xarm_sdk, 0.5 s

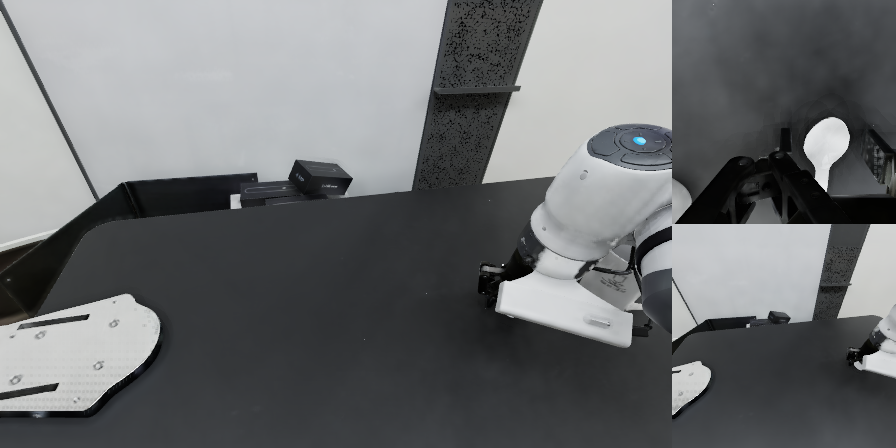R 545 62 13, 21 -15 -97, 57 82 0, 54. Camera 271 448 463, 76 -21 -61, -25 -97 2
arm.set_servo_cartesian([544.9, 62.4, 13.0, -179.8, 14.9, 145.6])
arm.set_gripper_position(526)

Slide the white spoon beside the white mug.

arm.set_servo_cartesian([545.0, 62.5, 12.7, -179.9, 15.0, 145.3])
arm.set_gripper_position(6)
